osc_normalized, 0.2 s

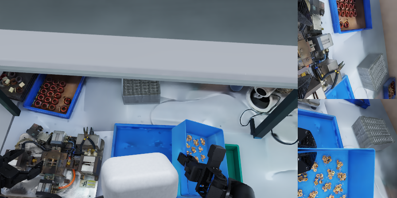R 313 -152 245, 65 34 -68, 3 -91 -41, 6. L 269 442 243, 74 -32 -59, -39 -92 1, 92. Camera -5 -30 1265, 49 3 -87, 7 -100 1

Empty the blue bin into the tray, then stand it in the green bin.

[0.076, 0.135, 0.115, 0.221, 0.007, 0.019, 1.00, 0.000, 0.000, 0.000, 0.000, 0.000, 0.000, -1.00]
